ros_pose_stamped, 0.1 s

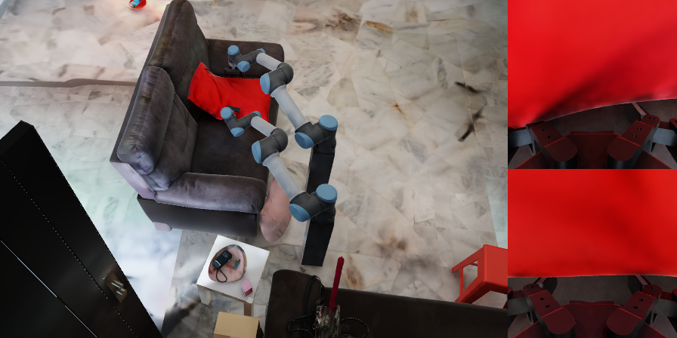R 654 -854 527, 0 -6 -100, 100 -1 0, 85. L 608 -471 483, -11 -45 -88, -98 21 1, 85. Camera 253 1661 3057, 6 -56 -82, -99 -10 0
right_pose: {position: {x: 0.6536, y: -0.8545, z: 0.5273}, orientation: {x: 0.711, y: 0.703, z: -0.020, w: 0.020}}
right_gripper: {position: 0.0849}
left_pose: {position: {x: 0.6077, y: -0.4710, z: 0.4833}, orientation: {x: 0.612, y: -0.753, z: 0.147, w: 0.190}}
left_gripper: {position: 0.0848}

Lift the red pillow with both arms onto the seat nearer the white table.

right_pose: {position: {x: 0.6488, y: -0.8440, z: 0.5524}, orientation: {x: 0.711, y: 0.703, z: -0.019, w: 0.018}}
left_pose: {position: {x: 0.6030, y: -0.4680, z: 0.5148}, orientation: {x: 0.610, y: -0.754, z: 0.150, w: 0.190}}
left_gripper: {position: 0.0847}
